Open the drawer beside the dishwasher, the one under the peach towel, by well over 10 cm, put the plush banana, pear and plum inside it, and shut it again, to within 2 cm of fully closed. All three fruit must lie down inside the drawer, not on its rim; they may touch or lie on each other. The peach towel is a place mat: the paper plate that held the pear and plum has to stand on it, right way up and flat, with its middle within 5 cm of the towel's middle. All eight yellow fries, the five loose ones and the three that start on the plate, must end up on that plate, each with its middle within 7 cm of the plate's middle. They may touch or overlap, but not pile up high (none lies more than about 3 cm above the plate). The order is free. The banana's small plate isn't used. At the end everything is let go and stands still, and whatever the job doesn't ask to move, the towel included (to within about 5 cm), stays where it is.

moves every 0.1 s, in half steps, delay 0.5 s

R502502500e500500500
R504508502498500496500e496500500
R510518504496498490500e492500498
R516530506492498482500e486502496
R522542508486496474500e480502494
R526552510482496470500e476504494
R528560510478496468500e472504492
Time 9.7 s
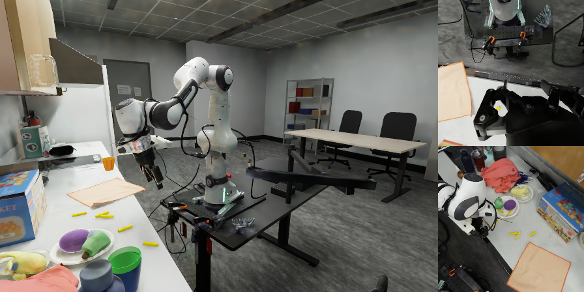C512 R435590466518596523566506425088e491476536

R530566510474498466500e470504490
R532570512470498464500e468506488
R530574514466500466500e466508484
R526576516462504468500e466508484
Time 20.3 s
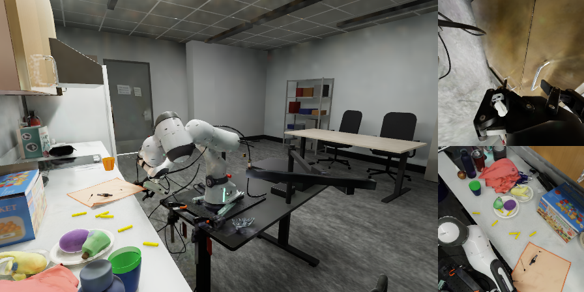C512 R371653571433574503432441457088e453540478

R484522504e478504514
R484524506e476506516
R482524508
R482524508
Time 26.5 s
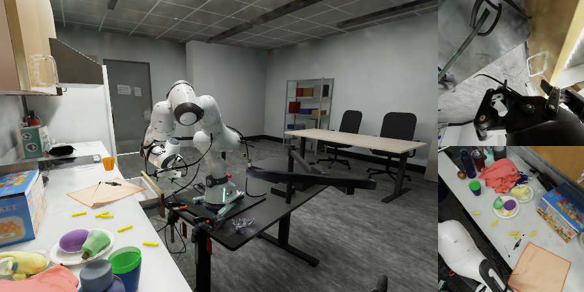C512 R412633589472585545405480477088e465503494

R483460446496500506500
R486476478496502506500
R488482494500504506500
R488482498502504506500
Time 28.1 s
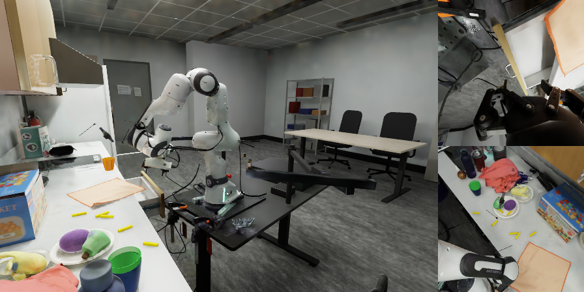C512 R405613564468585541406474480088e479481522

hold
hold
hold
hold
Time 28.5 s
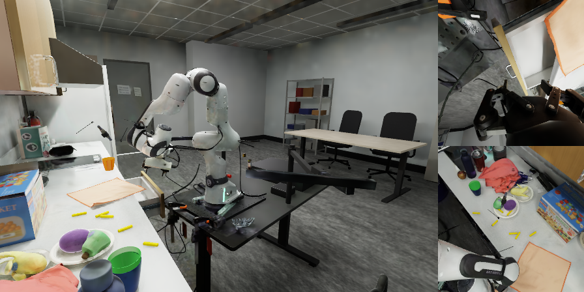C512 R405613563468585541405475480088e479481521

hold
hold
hold
hold
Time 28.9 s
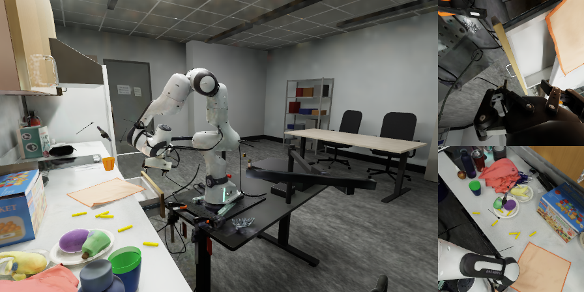C512 R405612564468585542405475479088e479481521

R496500498e500502494
R480498490500496504500e500502492
R454494477498488508500e498504490
R427490459498480510500e498504486
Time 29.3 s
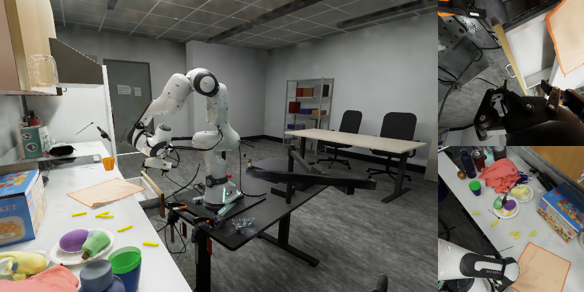C512 R405613564468585541406474479088e479481521

R401484437496472514500e496506484
R379478414494464518500e496508480
R361474390492458520500e494510476
R356472362490452518500e492512472
R354472334488448516500e488514468
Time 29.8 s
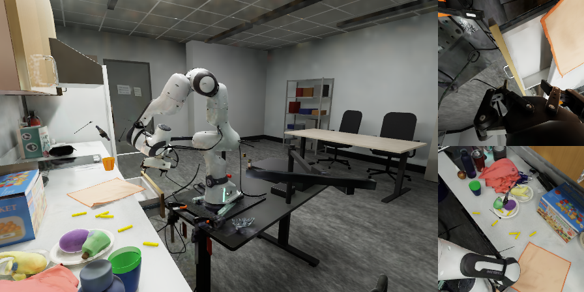C512 R401613562465585539407473477088e479482520

R354468310486442516500e486516466
R361468286486436512500e486518466
R381470262486432508500e486520464
R407476241486428502500e484522462
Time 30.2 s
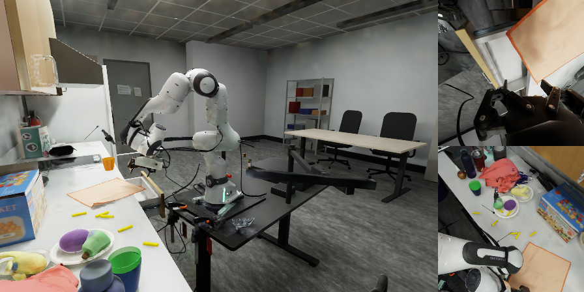C512 R383609550452583527415464461088e478482518

R435486225488426496500e483524460
R466492220490426492500e481526460
R494500220494426486500e477526460
R523510226498426480500e474528462
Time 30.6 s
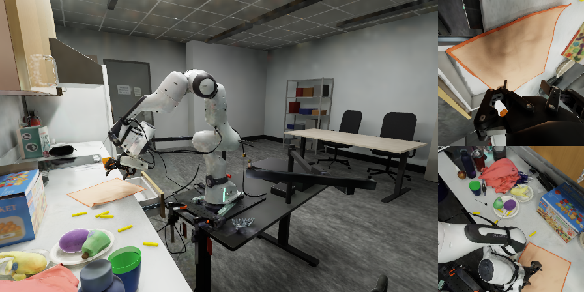C512 R361604522440580503435453440088e477484515

R551518241504426476500e472530464
R573524261508430474500e470530464
R591530285514432474500e470530466
R602532309520436472500e468532468
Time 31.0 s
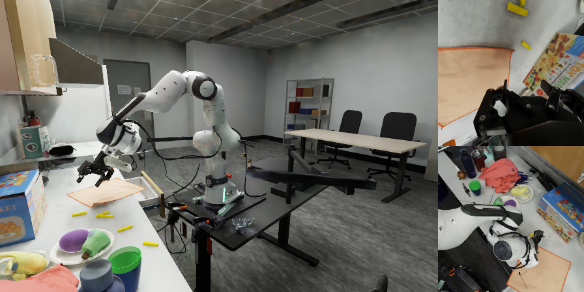C512 R349598477446579471467448421088e474487511

R610534337526440474500e468532470
R610534365530446476500e466532472
R603534391534452478500e466532476
R595530415536458480500e466532478
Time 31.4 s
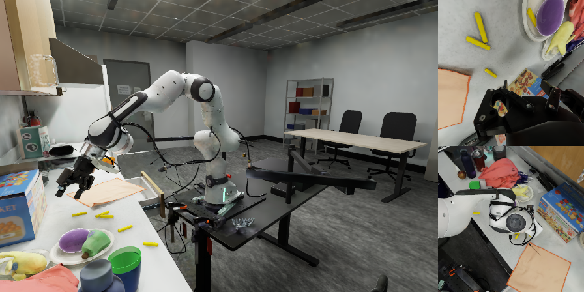C512 R356597444466583456492451413088e471489508

R583526437538462484500e466530478
R571520455538468490500e468530480
R556516471538474494500e470528482
R546512481538480496500e472528484
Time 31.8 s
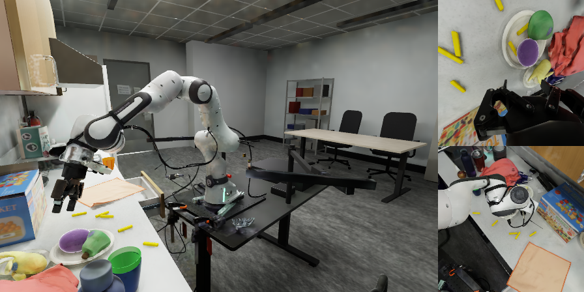C512 R370598420489590458518460410088e468492505

R536508488536484498500e472526486
R526504494534488502500e474526486
R518504496530492504500e476524486
R514504498528496504500e480522488
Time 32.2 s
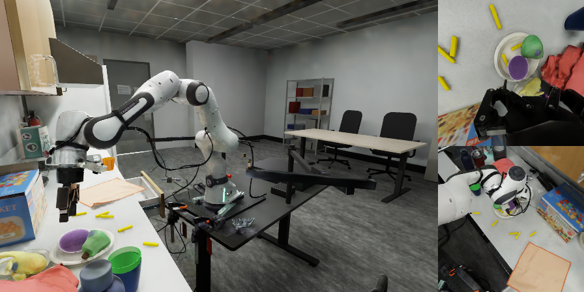C512 R381598411501596472536473410088e464495504

R512506498524498504500e482520488
R512508498520500502500e486518488
R514512496516502502500e490516488
R516518494512504500500e492514488
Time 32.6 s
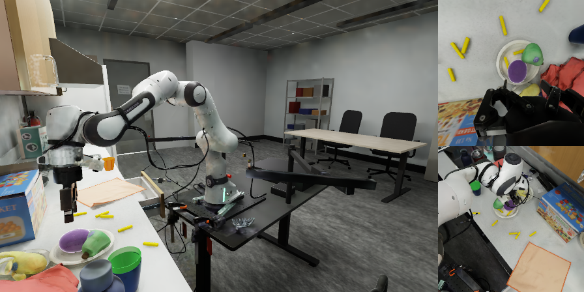C512 R384595411502599487546487412088e461497503

R520520492510504500500
R522522492508504500500
R522522492508504500500
R522520492508504500500
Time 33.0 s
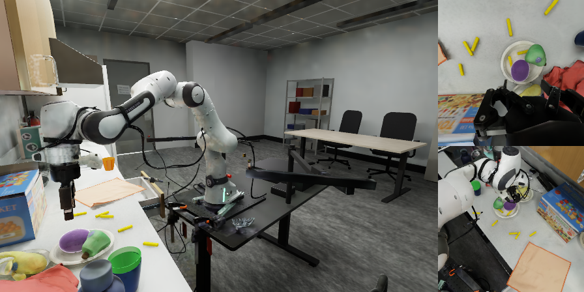C512 R383593412500600496549496413088e459498503

R520518492506504500500
R512512494
R504506498
hold
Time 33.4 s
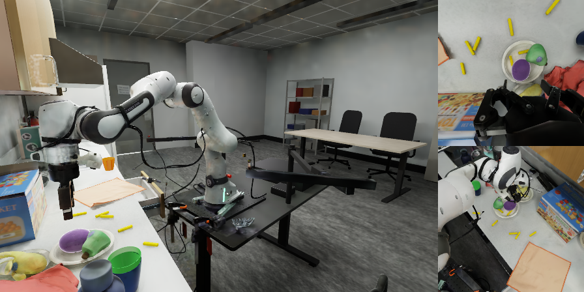C512 R382593412500600497549497413088e458499503

hold
R500496502
hold
hold
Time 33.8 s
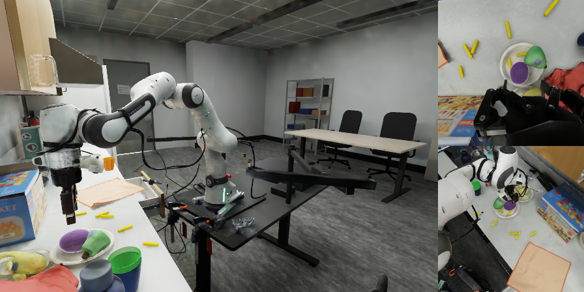C512 R385595411500600499548500412088e458500502

hold
R500508502
R498518502500496500500
R496548500500494500500
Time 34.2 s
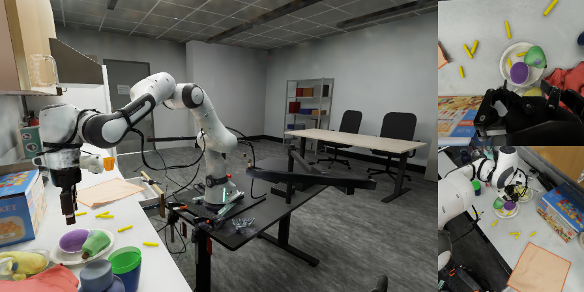C512 R385595411500600500548500412088e458500501

R492572500500490500500
R490586496500488500500
R490578496498490500500
R490568496496492502500
R492554496496494502500
R494542498496494502500
R496536500496494502500
R496530500496494504500
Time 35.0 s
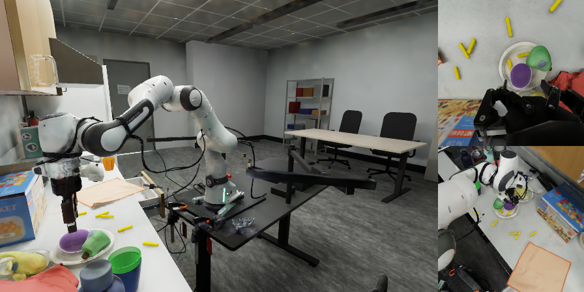C512 R385605411501600502550501413088e456503499

R496528500496494504500
R498528502496494502500
R498526502496496502500
R498526502496496502500
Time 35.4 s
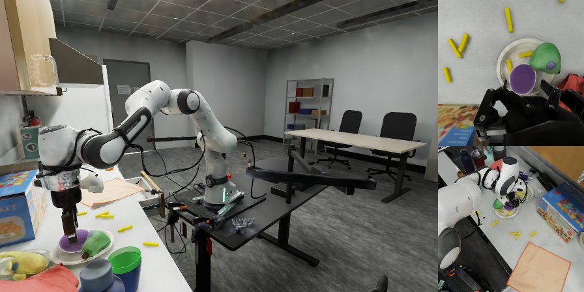C512 R384611410501600501550501414088e454506498

R498522500496496502500
R498516500496496502500
R498512500496496502500
R498508500496496502500
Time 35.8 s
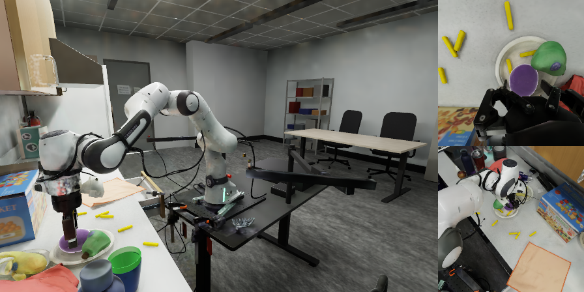C512 R384615410501600501551501414088e453507497

R498506502496496502500
R500506502
R502504504
R502500504
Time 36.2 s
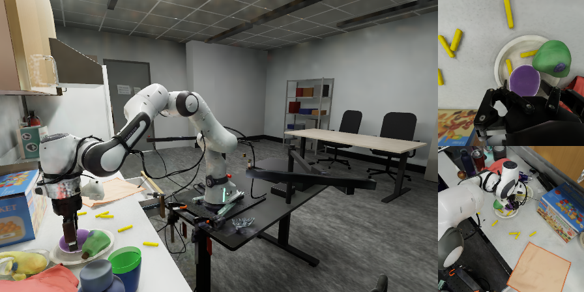C512 R384617410501600501551501414088e453508497

R504496502
R504494502
R504494502
R504494502
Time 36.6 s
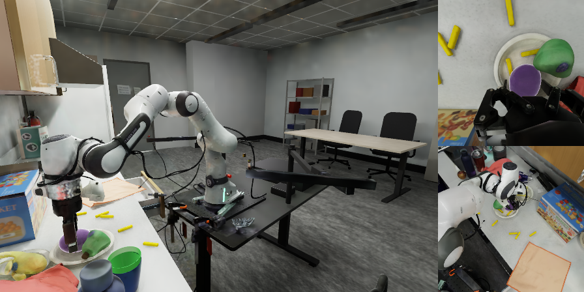C512 R383618410500600500552500414088e453508497

R504496502
hold
hold
hold
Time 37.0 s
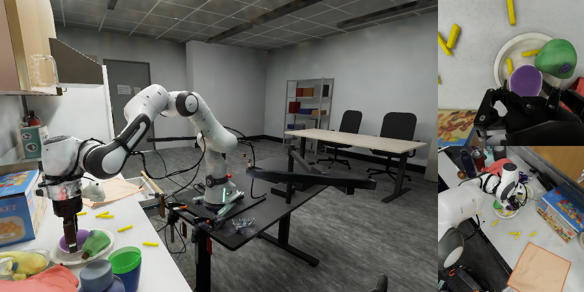C512 R383618410500600500552500415088e453508497

hold
hold
hold
R500500498500500500460
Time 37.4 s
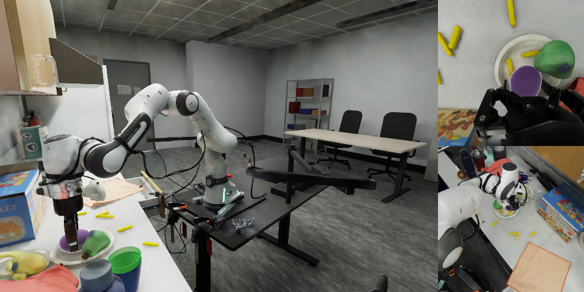C512 R384618411500600500552500415088e453507497

R500500498500500500460
R498500498500500500460
R498500498500500500460
R498500498500498500460
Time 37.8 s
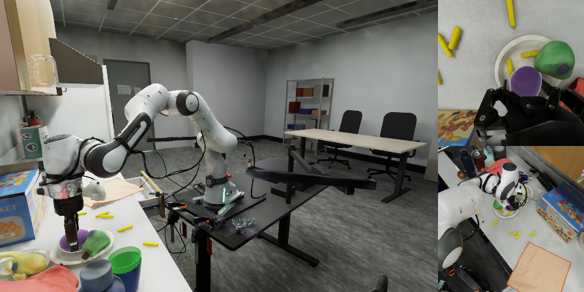C512 R384618411500600500552500415088e453507497

R500500498500498500460
R500500498500500500460
R500500498500500500460
hold
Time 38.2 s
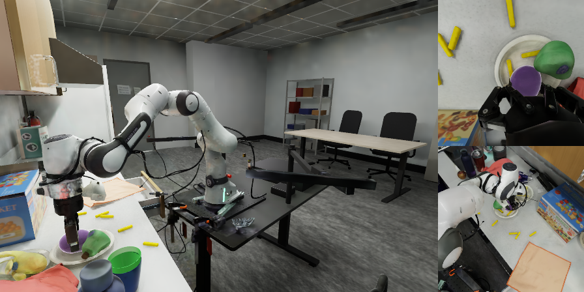C512 R384618411500600499552499415065e453507497

hold
hold
hold
R500460500
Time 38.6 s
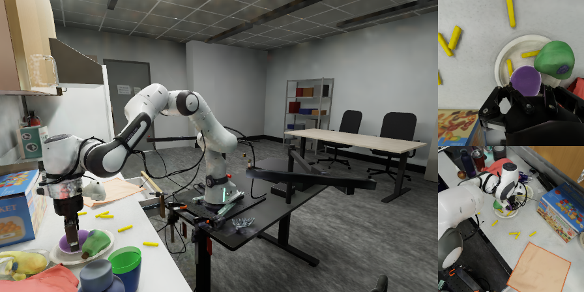C512 R384618411500600499552499415064e454507497

R500418504
R502388522
R507370542
R507404540
R510446536
R510484526
R510506520
R508510516
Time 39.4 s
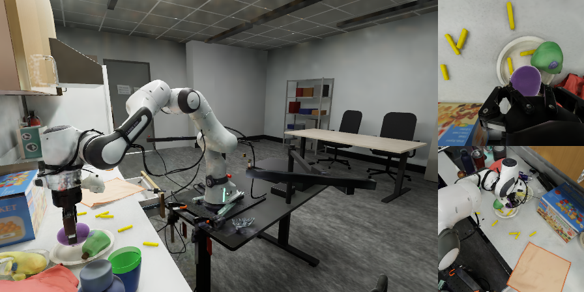C512 R383606411499600498552499415064e456503500

R506506514
R504502510
R502498508
R502496504
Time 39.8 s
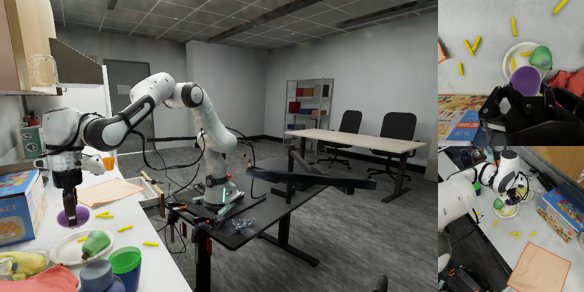C512 R383598413499600498552499415064e458499503

R504494502
R504494500
R504496500
hold
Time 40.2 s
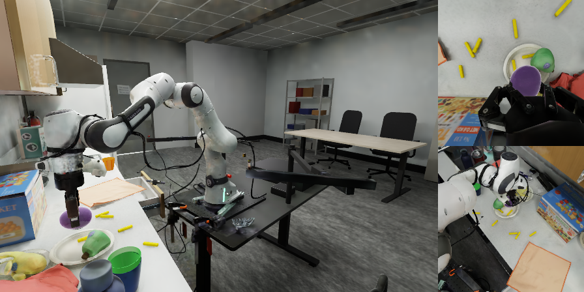C512 R384600415500600499552499415064e458499503

hold
hold
hold
hold
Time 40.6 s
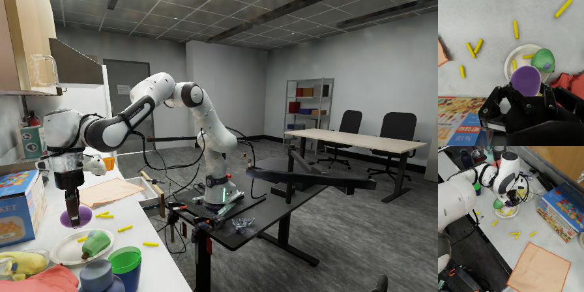C512 R384599415500600500552500415064e458499503

hold
R498502500e500500498
R498506508502500502490e504500496
R498512518504498502490e510498494
R496518532506496502490e516494492
R491522548508496502490e524490490
R491522560508494502490e532486490
R489518570510494504490e538482492
R487514580508494504490e544478495
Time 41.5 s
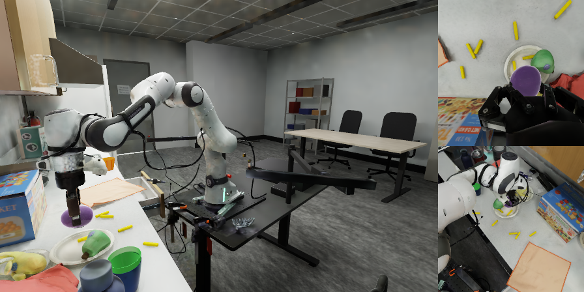C512 R384600416501600500553500415064e459498504

R485506588506494506490e550474499
R483500594504494506490e554470503
R483492602502496506490e556468509
R483484604498496506490e558466515
